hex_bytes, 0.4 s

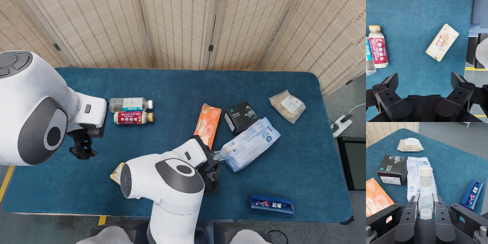R 104 646 149, 70 65 30, 46 -9 -89, 19. L -265 567 188, 0 100 -3, -2 -3 -100, 85. Camera 868, -1 92 39, 100 1 0

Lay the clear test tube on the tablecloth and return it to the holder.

72484A8C27F285A7FCFF5800800800800800800000
